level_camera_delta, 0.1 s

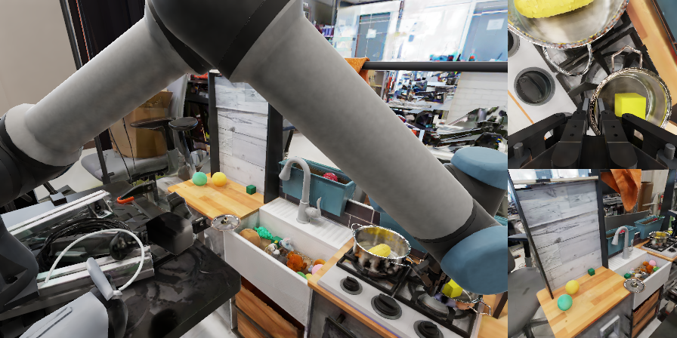R 371 428 403, 8 99 12, 97 -11 21, 8. Camera 504, 0 38 92, 100 0 0

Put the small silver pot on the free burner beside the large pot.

R501510501500500500494
